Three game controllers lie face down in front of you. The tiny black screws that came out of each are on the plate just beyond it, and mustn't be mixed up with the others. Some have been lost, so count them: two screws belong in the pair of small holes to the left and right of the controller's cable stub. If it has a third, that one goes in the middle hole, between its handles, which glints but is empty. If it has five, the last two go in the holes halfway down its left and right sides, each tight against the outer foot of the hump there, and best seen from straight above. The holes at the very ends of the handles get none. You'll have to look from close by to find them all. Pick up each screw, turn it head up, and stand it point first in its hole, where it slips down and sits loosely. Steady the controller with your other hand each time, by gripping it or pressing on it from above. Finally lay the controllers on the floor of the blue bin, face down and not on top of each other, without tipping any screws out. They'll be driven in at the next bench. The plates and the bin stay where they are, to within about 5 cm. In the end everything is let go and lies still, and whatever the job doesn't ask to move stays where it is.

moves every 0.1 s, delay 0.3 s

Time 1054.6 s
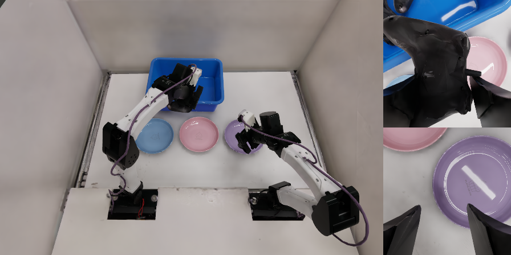C561 R556712355449571548569500572064 L495692394529578555588501453072

L526491555510506494490
L530496555512506494490
L535505549514507493490
L538510546515507492490
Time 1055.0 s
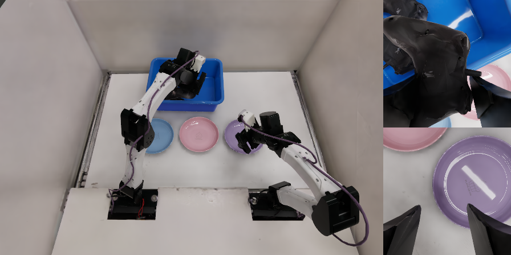C561 R556712355449571548569500572064 L499693414532578554586500450072

L537519535513506493490
L540522532512507493490
L535518523509506495490
L529514515507505496490
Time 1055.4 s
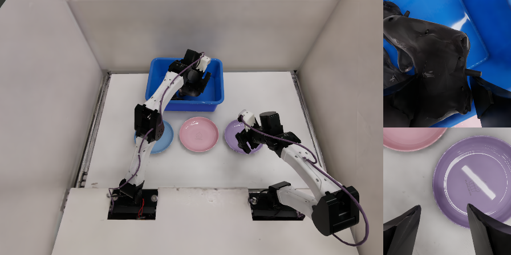C561 R556712355449571548569500572064 L507707428534578553584500446072

L525495511508504495490
L522473512511504493490
L518462514512503493490
L516463514512503493490
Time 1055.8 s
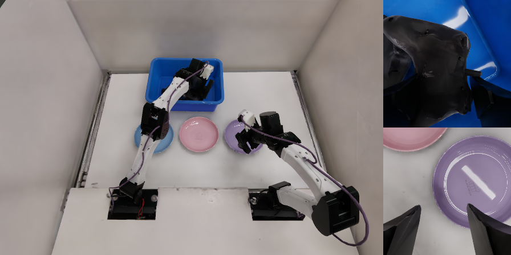C561 R556712355449571548569500572064 L510723431534580550583499444072

L516463513512502493490
L516463513512502493490
L515464513511502493490
L512467511510502494490
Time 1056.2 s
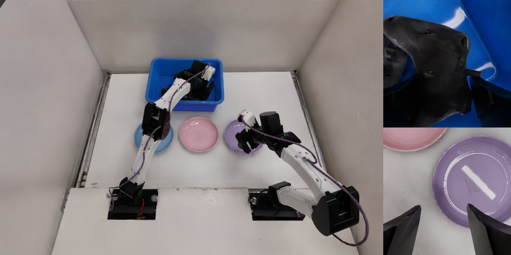C561 R556712355449571548569500572064 L512726431535580549582499443072

L509471508508501496490
L505480504505501497490
L500486500
L498488500
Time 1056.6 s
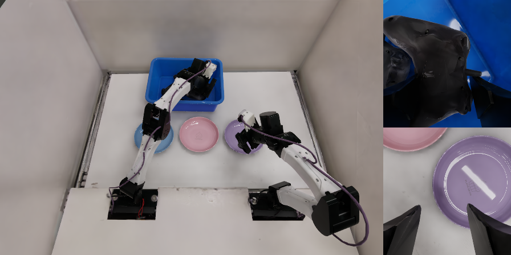C561 R556712355449571548569500572064 L515721434539575553581499442072

L498490500
L498495500
hold
L498505499
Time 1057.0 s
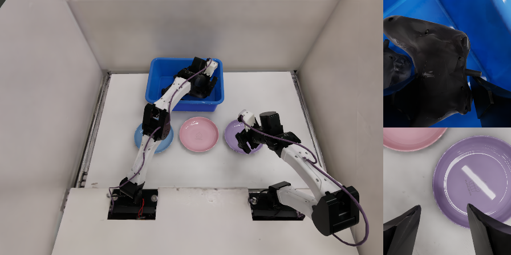C561 R556712355449571548569500572064 L516718435541573555581500441072

L499506499
L499506499
L500506499
L499505499
L499505499
L499505499
L500505498
L502508503500498500490
L504512508501496499490
L505519511503496498490
L505526514505496498490
L503537510502496499490
L499540504499497501490
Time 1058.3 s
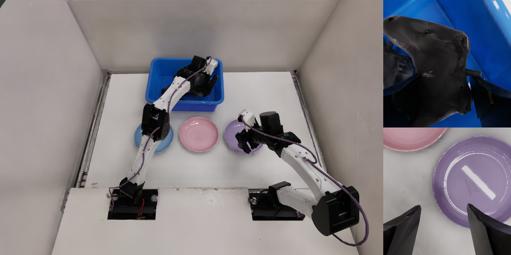C561 R556712355449571548569500572064 L517715435541571557581500441072

L499531502499497501490
L499528502499497501490
L497529499498497502490
L496530497496497502490
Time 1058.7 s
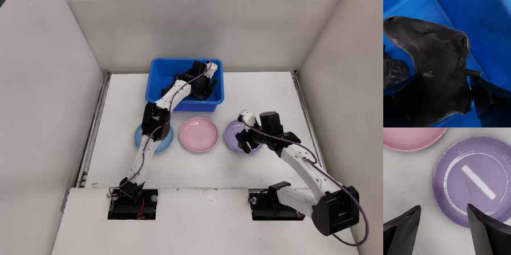C561 R556712355449571548569500572064 L517723436542571557581500441072

L496526497497497502490
L497521499497497502490
L497518500498497502505
L497516500498496501500
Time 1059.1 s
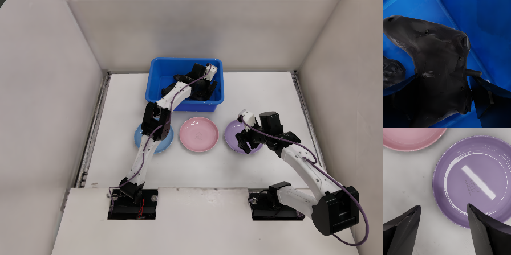C561 R556712355449571548569500572064 L517727436541571557581500441072

L497516500498497501509
L498516500498497501500
L498515499498497502514
L498514499498498501500
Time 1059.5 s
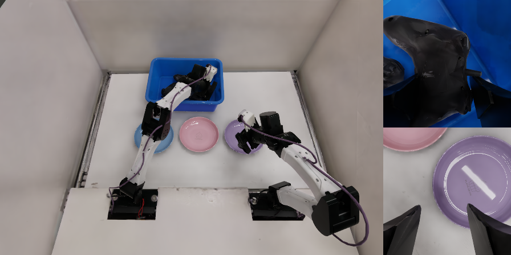C561 R556712355449571548569500572064 L517728436541571557581500441072

L498514498497498502500
L497516495496499502495
L497516494496500503509
L497515494496500502510
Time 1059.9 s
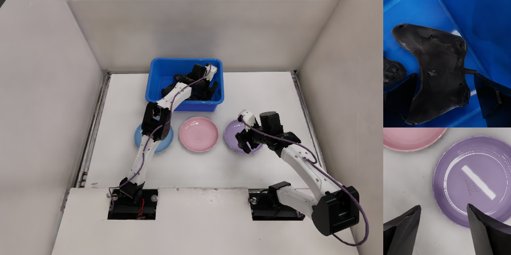C561 R556712355449571548569500572064 L517728437541570559582500443084

L498507495496500502511
L498498496497500502500
L498483496497500502500
L498468497
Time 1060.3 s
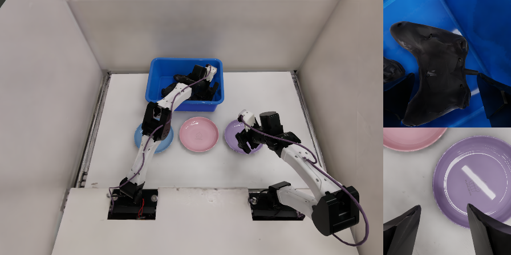C561 R556712355449571548569500572064 L517730437540571559583500444093

L501458501
L501458502502501499500
L501468501
L500480499
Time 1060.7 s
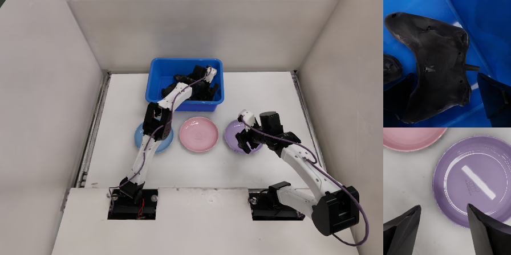C561 R556712355449571548569500572064 L516730435538574556583500444094

L498493497
L499495498
L500492499
L500491500
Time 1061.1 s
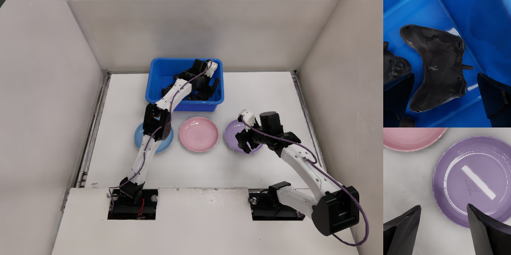C561 R556712355449571548569500572064 L517722436538572557583500444094

L500490501
L501490502
L500493502
L500496501
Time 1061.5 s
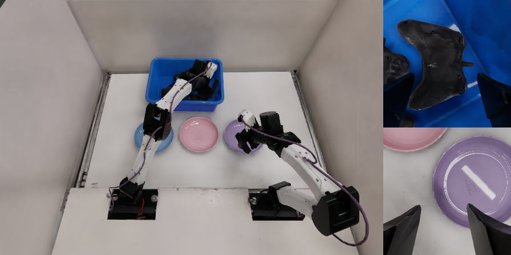C561 R556712355449571548569500572064 L516723435538574556583500444094

L500498500
hold
hold
L493495502500495500500
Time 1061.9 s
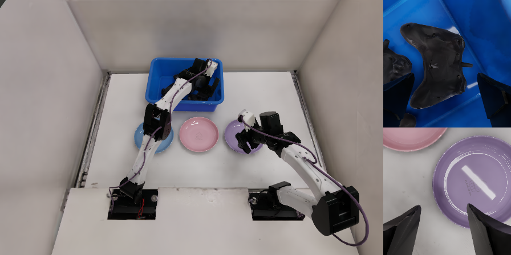C561 R556712355449571548569500572064 L516721436538573557583500444094

L486491504500490500500
L469479508500480500500
L455465511501471499500
L444453508504470497500
L437440505508471495500
L433438492508475496500
L435439484508479496500
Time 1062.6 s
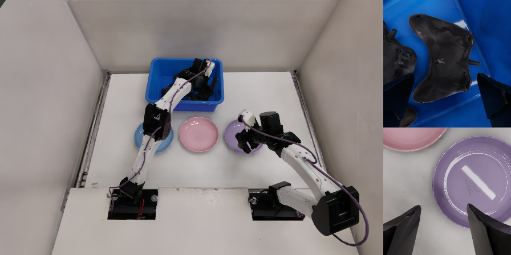C561 R556712355449571548569500572064 L512721436529575559589501455094

L436448475507481497500
L434462467504483498500
L431472460502484498500
L431474458502486499500
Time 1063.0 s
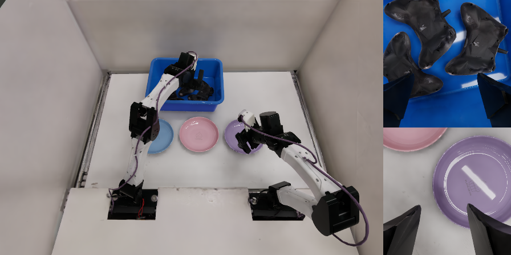C561 R556712355449571548569500572064 L493707432516574566597501475094

L432474454503488498500
L435474451504491499500
L438479445503495499500
L441484442503498499500
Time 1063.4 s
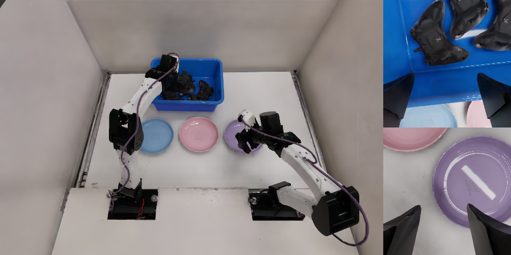C561 R556712355449571548569500572064 L475701421508575566599502486094

L446489442
L450494443
L462497456501500499500
L471502466499499499500
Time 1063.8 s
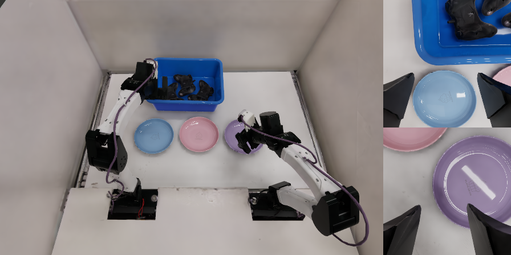C561 R556712355449571548569500572064 L453693402502573568600501496094

L486508480
L495513487496501499500
L499514491496501499500
L500513492497501500500
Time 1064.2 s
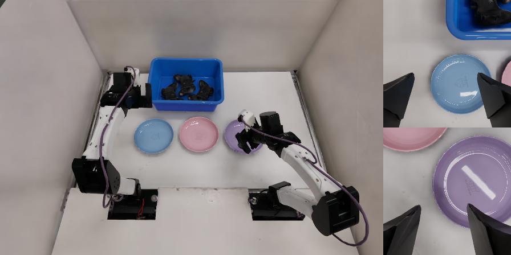C561 R556712355449571548569500572064 L440687391500570572600501499094

L499512493497500500500
L499511493
L499508495
L499502497
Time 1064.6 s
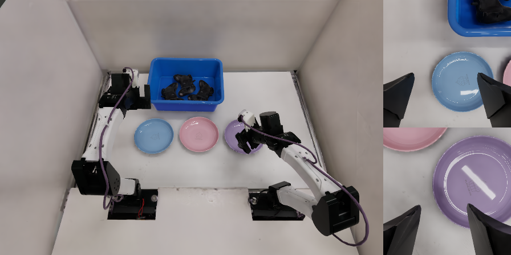C561 R556712355449571548569500572064 L439688389501571571600501498094

hold
L499498500
hold
hold
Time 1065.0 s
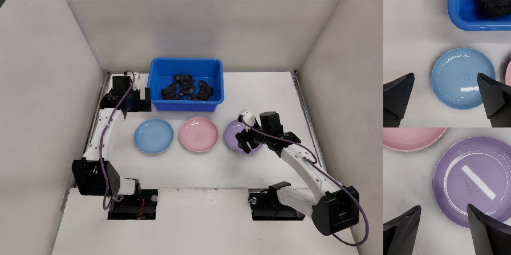C561 R556712355449571548569500572064 L439691388501573569600501498094

hold
hold
hold
hold
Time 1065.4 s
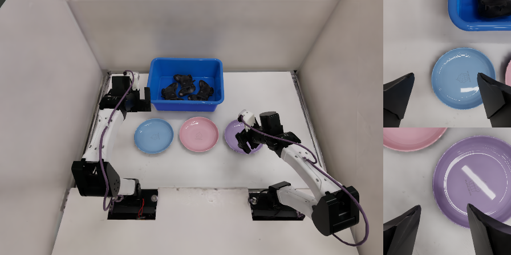C561 R556712355449571548569500572064 L439691388501572569600501498094

hold
hold
hold
hold
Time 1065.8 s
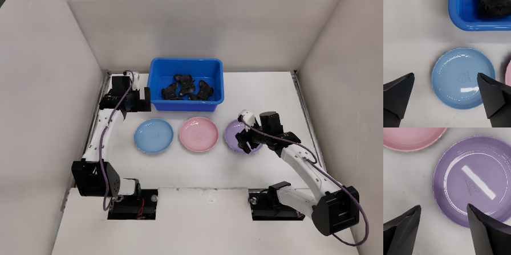C561 R556712355449571548569500572064 L439691388501572569600501498094

hold
hold
hold
hold
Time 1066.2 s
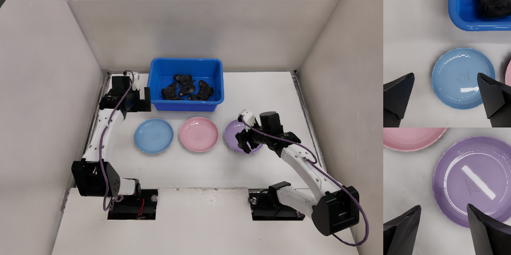C561 R556712355449571548569500572064 L439691388501572569600501498094

done
